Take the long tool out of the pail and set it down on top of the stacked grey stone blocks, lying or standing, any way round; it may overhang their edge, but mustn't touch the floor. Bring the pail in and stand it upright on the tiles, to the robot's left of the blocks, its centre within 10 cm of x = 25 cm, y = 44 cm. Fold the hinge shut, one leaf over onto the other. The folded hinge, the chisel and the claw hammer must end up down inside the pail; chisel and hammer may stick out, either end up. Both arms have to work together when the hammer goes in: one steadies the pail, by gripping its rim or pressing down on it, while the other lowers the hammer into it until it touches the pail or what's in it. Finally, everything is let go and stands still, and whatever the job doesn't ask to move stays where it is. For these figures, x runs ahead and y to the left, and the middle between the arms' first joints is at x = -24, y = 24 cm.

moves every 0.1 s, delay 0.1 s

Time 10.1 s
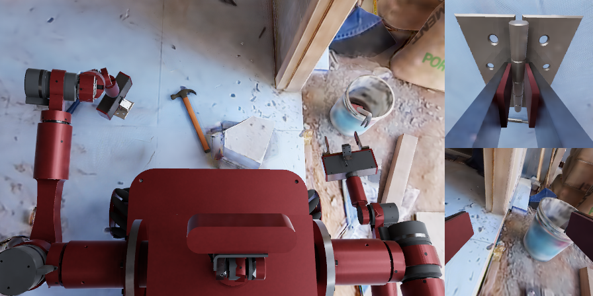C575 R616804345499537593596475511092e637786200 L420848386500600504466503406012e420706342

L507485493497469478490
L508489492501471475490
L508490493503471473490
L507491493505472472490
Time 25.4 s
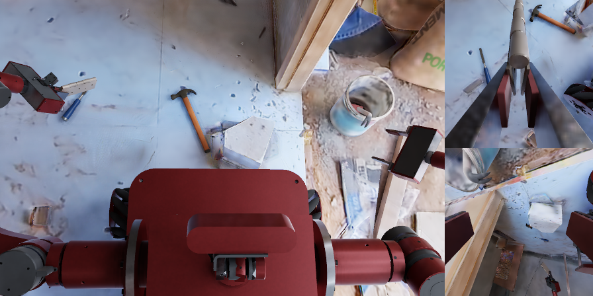C575 R644787331458583538471527408092e707691242 L394773365535590525571492430011e325702282

R525509510501465463500e492470557
R523505516501467466500e488475556
R520499523502469469500e485479554
R514495527502471471500e483484550
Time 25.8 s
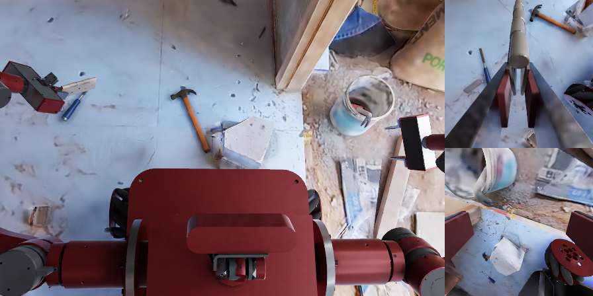C575 R655789338491596527534528410092e702679265 L394773365535590525571492430011e325702282

R508493529503474474500e482489547
R503491530503476477500e482491542
R498490530503479480500e482494538
R495490528503482483500e483496532
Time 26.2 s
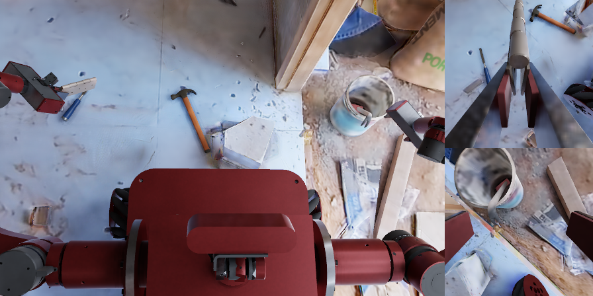C575 R657785351515593532571512431092e695674283 L394773365535590525571492430011e325702282

R494491523503485486500e485497527
R493492519503488490500e488498520
R493494514502491493500e491500515
R496497508501496496500e495501509
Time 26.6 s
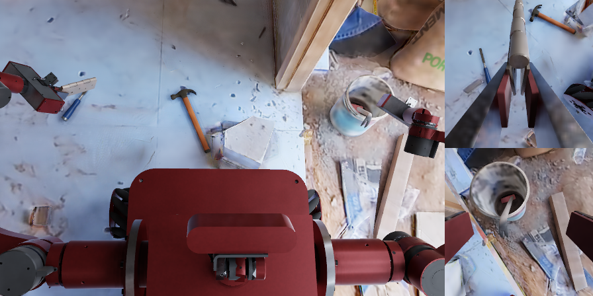C575 R654782360524589540584502446092e690673292 L394773365535590525571492430011e325702282

R499499503e498501504
R500500500
hold
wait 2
R497513503493499504493
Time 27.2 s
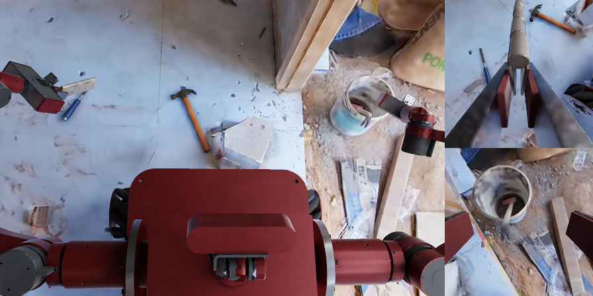C575 R654782360524588540584501446092e689674295 L394773365535590525571492430011e325702282

R494525507486499508493
R491536510479500513486
R489544512475499516487
R489544512476500515485
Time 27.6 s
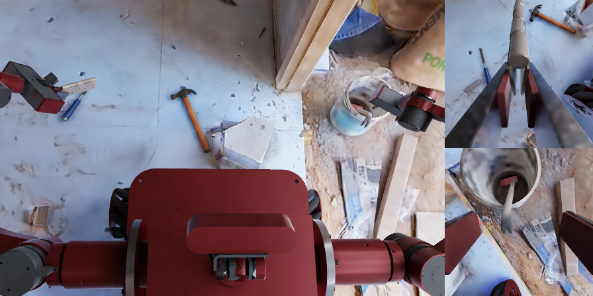C575 R651796364507599512586500450075e683679304 L394773365535590525571492430011e325702282

R489543511477501514488
R493536507485501509495
R497530503493501504500
R501525502497500502500
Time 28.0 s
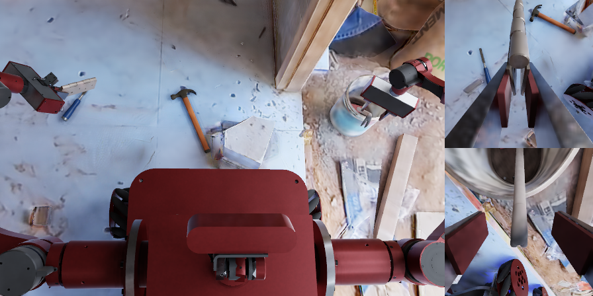C575 R649812369494599490586500450062e676692316 L394773365535590525571492430011e325702282

R501522501
R501519501
R501517501
R501509501500500500460
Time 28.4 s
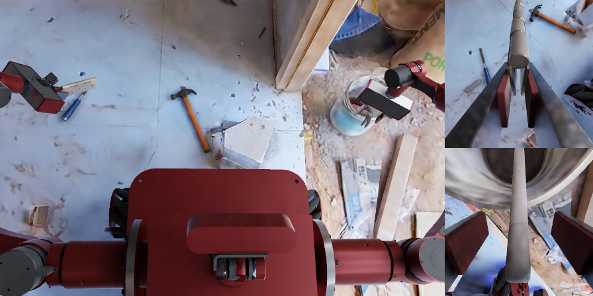C575 R649820369493599488586500449062e674698318 L394773365535590525571492430011e325702282

R500502500500500500460
R500500500500500500464
R500500500500500500475
R500500500500500500485
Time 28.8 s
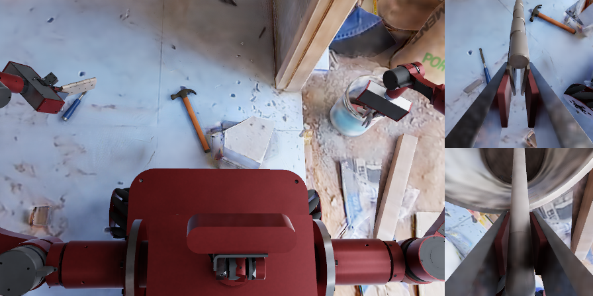C575 R649821368493599488586500449016e673699318 L394773365535590525571492430011e325702282

R500500500500500500485
R500500500500500500485
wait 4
R497486499
R494472498
R492460495502500499490
R490453491503500498490
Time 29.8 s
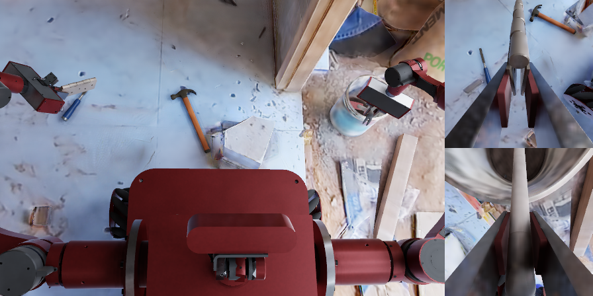C575 R646810368493599490586501449016e675691315 L394773365535590525571492430011e325702282

R484449484507500496490
R481447477511500494490
R480448473514498493490
R479450469515499492490
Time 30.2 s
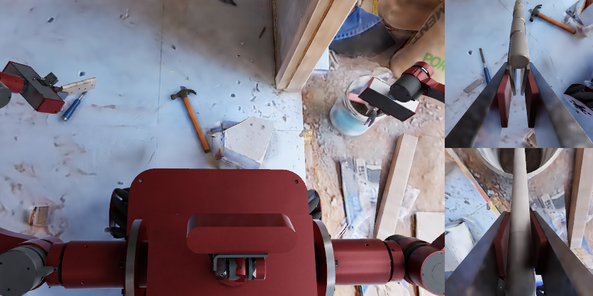C575 R638788358501600504586501449016e680674306 L394773365535590525571492430011e325702282

R479451467515498491490
R477452465515496491490
R482462471510482495490
R485470476503468498490
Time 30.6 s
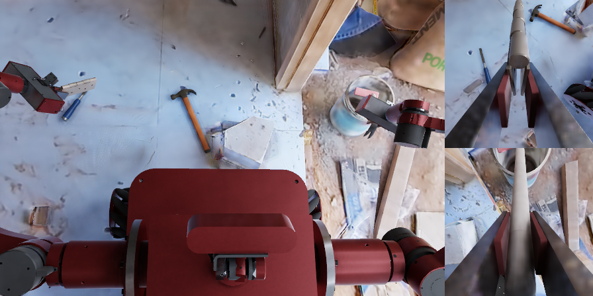C575 R629769343510597524592500462017e682660295 L394773365535590525571492430011e325702282

R488482485499466500490
R487491491497464502490
R476500498501464503490
R464508504504465504490
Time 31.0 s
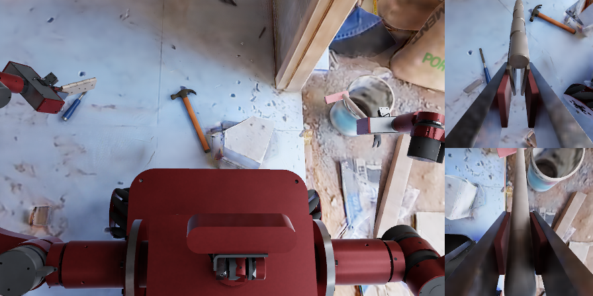C575 R622765339495597525599501515017e685659288 L394773365535590525571492430011e325702282

R453516509507464504490
R446521512510465505490
R447526513510465507490
R450530513509465509490
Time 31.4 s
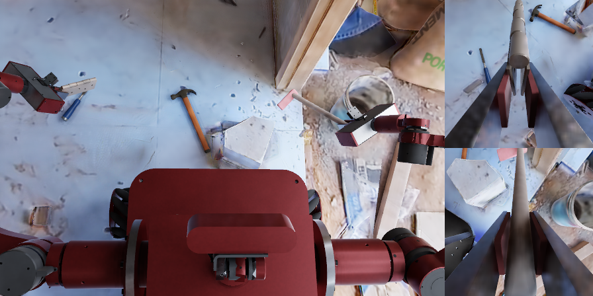C575 R600773344472591529574502567017e684667297 L394773365535590525571492430011e325702282

R459539514509467513490
R466547515508469516490
R472551515507470518490
R474553515507470520490e417502574
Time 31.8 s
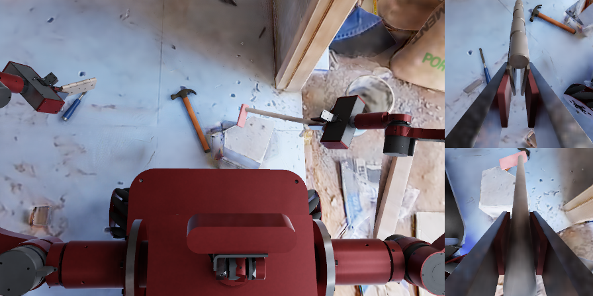C575 R583791350440578520536504593017e675681312 L394773365535590525571492430011e325702282

R480560514508470522490e436548562
R482568504506471523490e460590544
R491562497502481518490e483593519
R498552494500490513490
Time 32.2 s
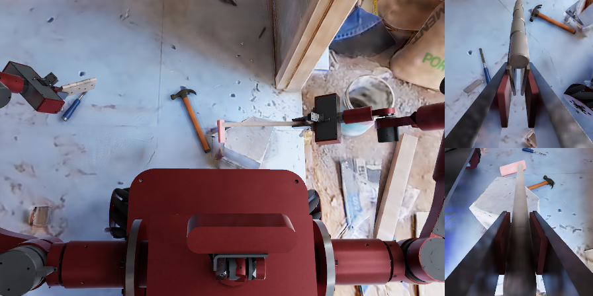C575 R577816355416555500500500600017e657699330 L394773365535590525571492430011e325702282

R500537497500496506490
R499525498
R500519499500499498490e507521492
R500517499e510518490
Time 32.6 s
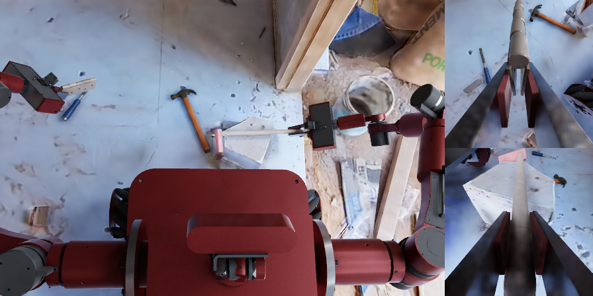C575 R577828354414551496496500600017e655718330 L394773365535590525571492430011e325702282

R501508501
R501502500
hold
hold
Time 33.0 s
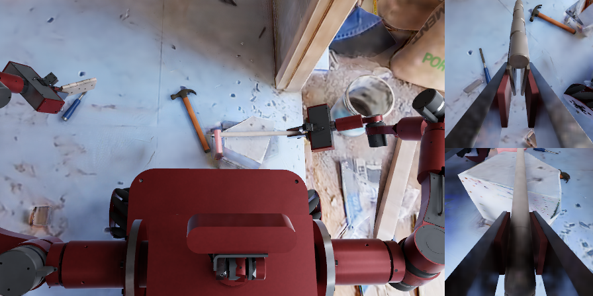C575 R578830354414552497496500600017e657721328 L394773365535590525571492430011e325702282

R500500499500500500540
R500500500500500500540
R500500501500500500527
hold
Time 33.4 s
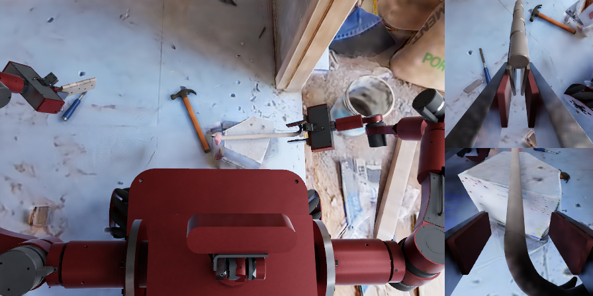C575 R577830354414552497496500600059e657721328 L394773365535590525571492430011e325702282

hold
hold
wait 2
R506489500
R512477500
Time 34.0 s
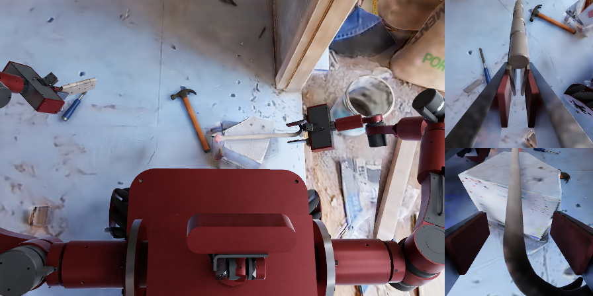C575 R578828355414551497496500600060e658719328 L394773365535590525571492430011e325702282

R518468503
R522464503500502499500e527469487
R531465510500507498500e534468480
R540468517500512497500
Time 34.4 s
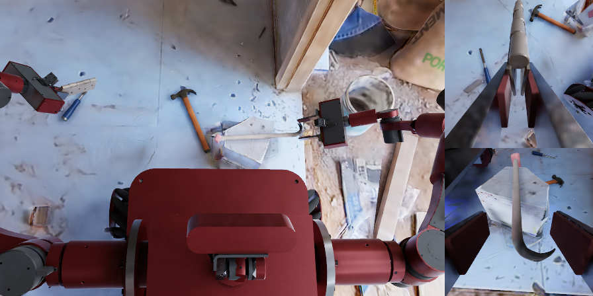C575 R588815355415553500500501600060e668707323 L394773365535590525571492430011e325702282

R545476522499518495500
R550482528498523494500
R553485529498524494500
R554486529499523493500
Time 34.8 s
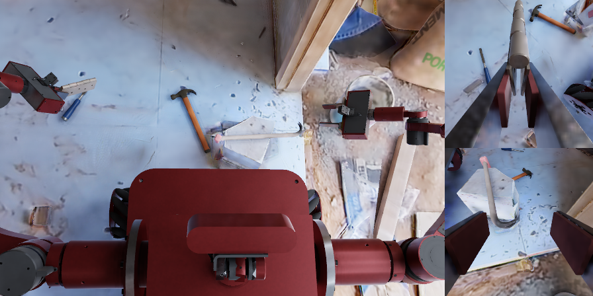C575 R609806368424560524531502595060e679695313 L394773365535590525571492430011e325702282

R554490528498521494500
R554493528498519495500
R555497527498517495500e509493488
R555501526498515495500e505497493
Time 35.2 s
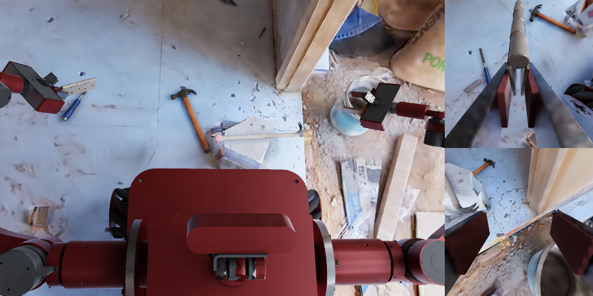C575 R632803379439567542558502581060e685689306 L394773365535590525571492430011e325702282

R555505525497512496500
R554508524497510496500
R553510524497509496500
R553510523497508497500
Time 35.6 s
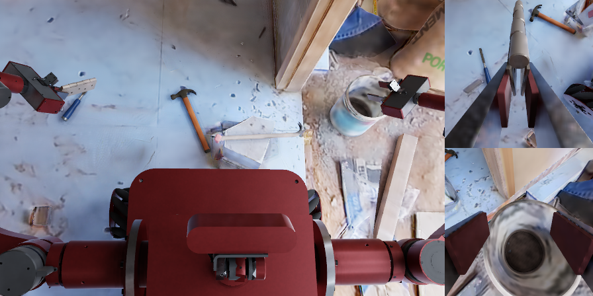C575 R657806390451572549572501570060e684690308 L394773365535591525571492430011e325702282

R547510520498507497500
R541510518498506497500
R529507512498504498500
R518505507499503499500
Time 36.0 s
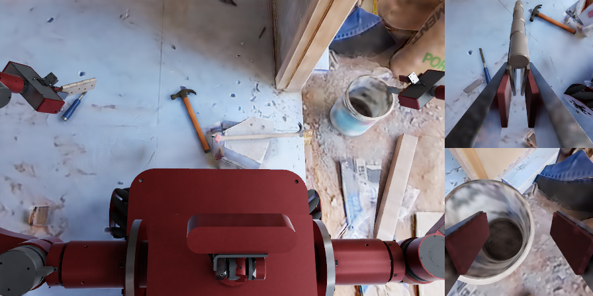C575 R675809398459576551578500563060e681696312 L394773365535591525571492430011e325702282

R509502504
R502501501
hold
hold
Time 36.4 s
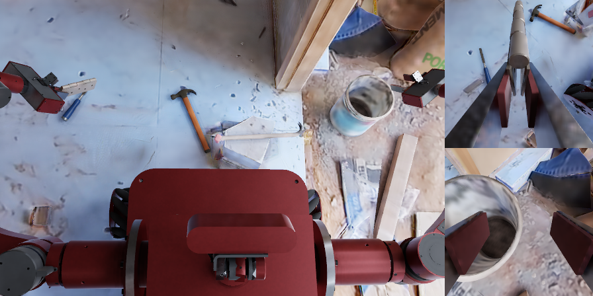C575 R677810399460576551579500562060e680700314 L394773365535590525571492430011e325702282

hold
R496512506
R492524513
R491532512
R490534512
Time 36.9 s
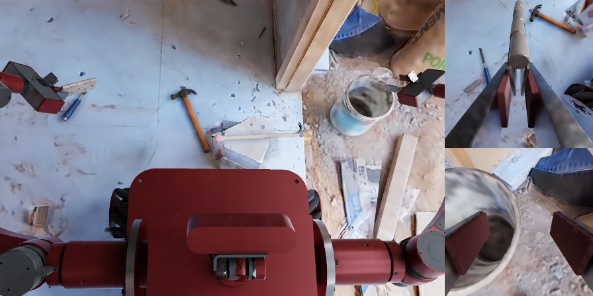C575 R676819403461576551579500562060e677707316 L394773365535590525571492430011e325702282

R492530507
R495525503
R498521502
R498519502
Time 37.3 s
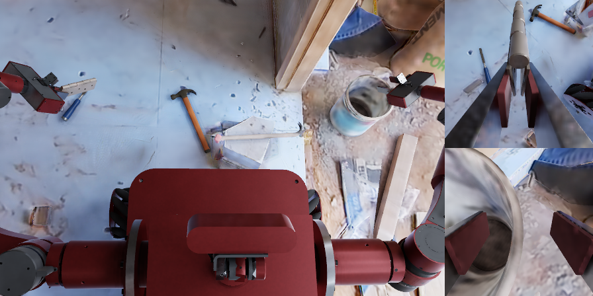C575 R674829405461577551579500562060e672719319 L394773365535591525571492430011e325702282

R498510501500500500460
R498503499499500500460
R500500500500500500465
R500500500500500500477
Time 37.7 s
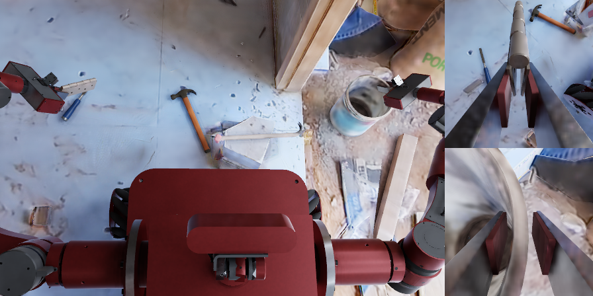C575 R672832405460577550579501561010e670724319 L394773365535591525571492430011e325702282

R500500500500500500491
R500500500500499500491
R501500500500499500491
hold
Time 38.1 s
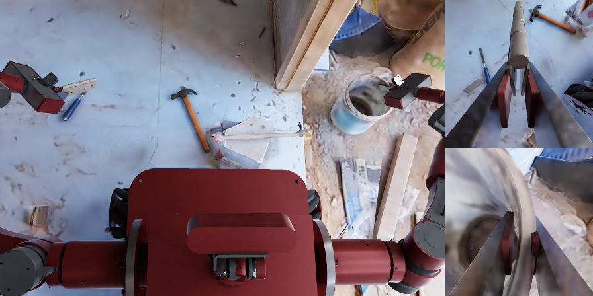C575 R673832406460576550579501562010e671724319 L394773365535591525571492430011e325702282

hold
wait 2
R500486499
R501472497
R503460498
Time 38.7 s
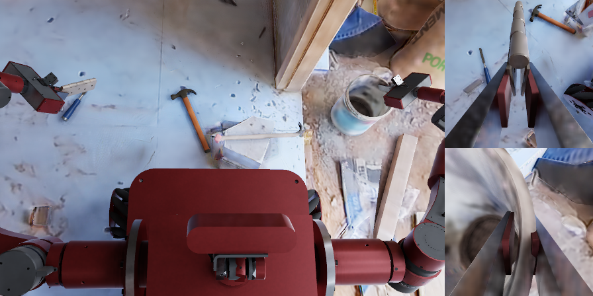C575 R672827405459576550578501563010e672716318 L394773365535591525571492430011e325702282

R503453497
R502445494
R501441491
R499436490
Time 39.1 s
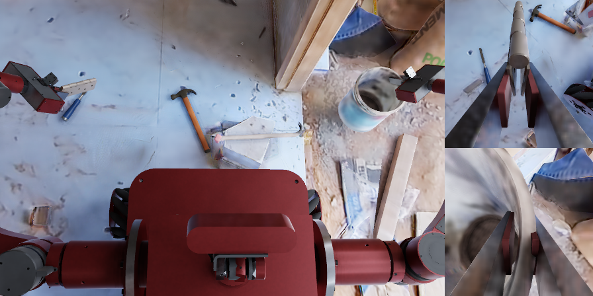C575 R672805402459577550578500563010e678693314 L394773365535591525571492430011e325702282

R498432489
R488436487
R478439485
R460453484
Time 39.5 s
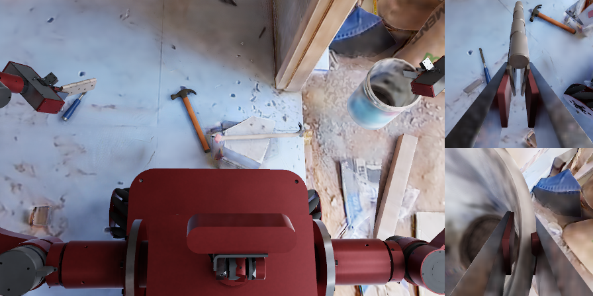C575 R668779394460577550578500562010e679669306 L394773365535591525571492430011e325702282

R446466484
R439477485
R437485487
R435490490
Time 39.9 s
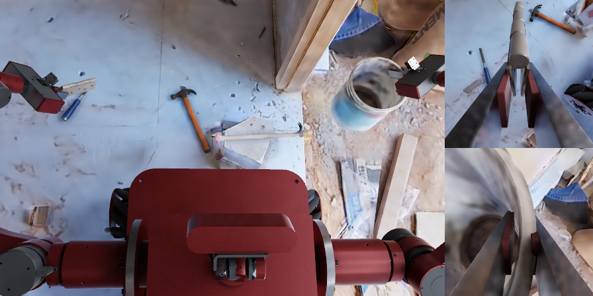C575 R643769388460577550578500562010e676654300 L394773365535591525571492430011e325702282

R433494492
R433496495
R434499496
R433500497
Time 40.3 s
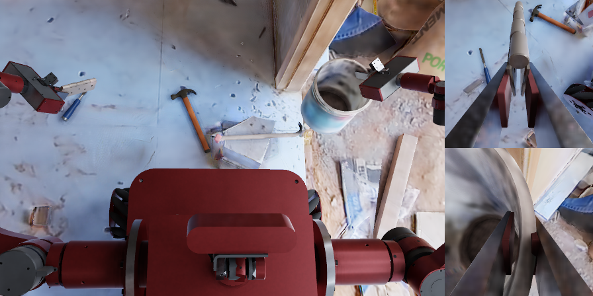C575 R614766386460576551578500562010e671653304 L394773365535591525571492430011e325702282

R434501497
R433500497
R432500497
R432500497
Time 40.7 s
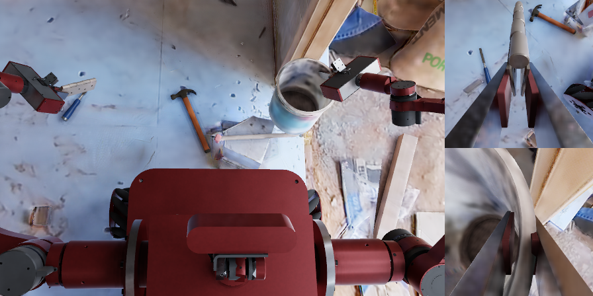C575 R585766385460576551579500562010e661657314 L394773365535591525571492430011e325702282

R433501496e453503530
R432501496e447501528
R432501497
R432501496
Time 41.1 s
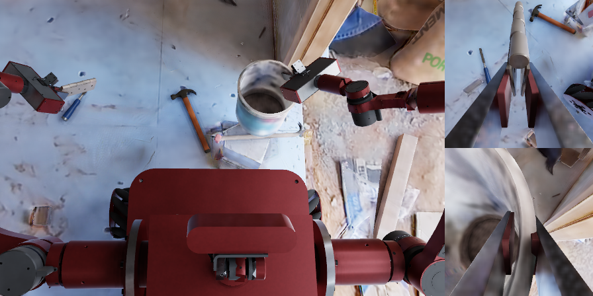C575 R556766383460576550578500562010e641659325 L394773365535591525571492430011e325702282

R432501496
R431501496
R431501496
R431501495
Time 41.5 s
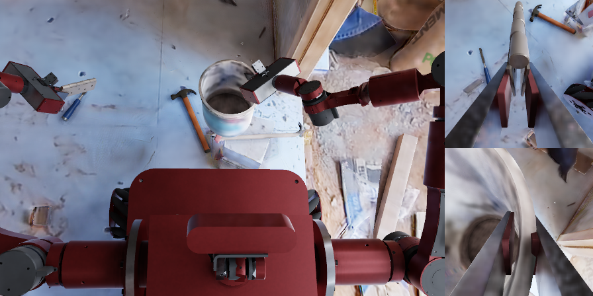C575 R527766382460576550578500563010e615661331 L394773365535591525571492430011e325702282

R431501495
R431500496
R432500495
R433505495
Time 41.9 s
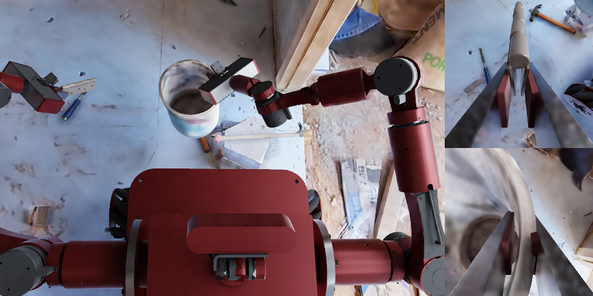C575 R497766381460576550578500563010e589665331 L394773365535591525571492430011e325702282

R432510495e444528493
R439526496e450543495
R448542495
R460554496
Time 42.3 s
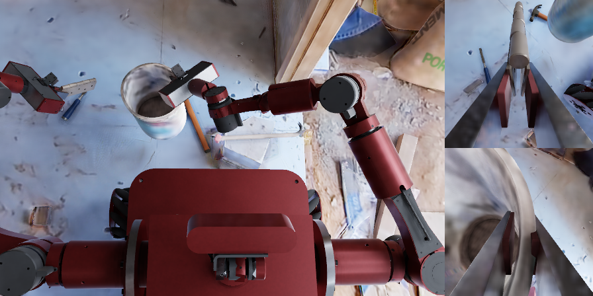C575 R471776380459576550578500562010e568680328 L394773365535591525571492430011e325702282

R469561497
R480564497
R490565497
R496555497
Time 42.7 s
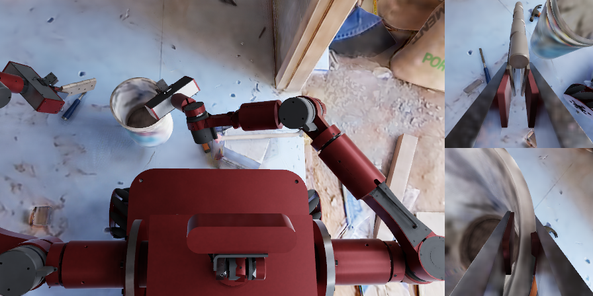C575 R463803380460576551578500562010e558704326 L394773365535591525571492430011e325702282

R499546497
R499531499
R499521498
R499509499
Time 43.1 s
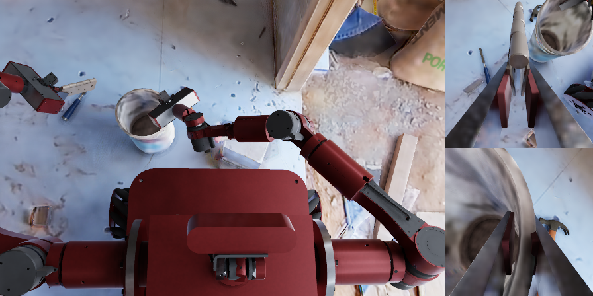C575 R463818379460577550578500562010e556718323 L394773365535591525571492430011e325702282

R500503499
R500500500
hold
hold
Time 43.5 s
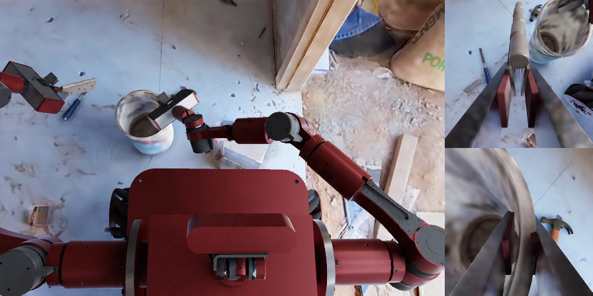C575 R463818379460577550578500562010e555720323 L394773365535591525571492430011e325702282

hold
hold
hold
R499501500
R500503500
